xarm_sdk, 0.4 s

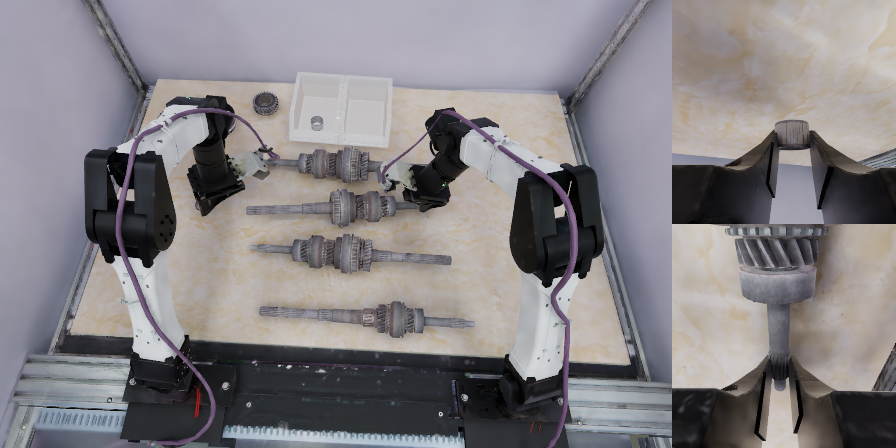R 401 -158 27, -3 38 -92, 99 14 2, 17. L 366 322 51, -11 8 -99, -86 -50 5, 31. Camera -81 16 840, 46 2 -89, 4 -100 0
right.set_servo_cartesian([400.7, -157.7, 27.5, 178.5, -22.5, 98.4])
right.set_gripper_position(160)
left.set_servo_cartesian([366.0, 322.2, 51.2, 177.0, 7.0, -60.2])
left.set_gripper_position(291)

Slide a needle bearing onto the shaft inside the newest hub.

right.set_servo_cartesian([399.3, -155.8, 29.7, 178.9, -21.9, 97.3])
right.set_gripper_position(0)
left.set_servo_cartesian([362.7, 301.4, 67.1, 174.8, -16.0, -67.1])
left.set_gripper_position(187)
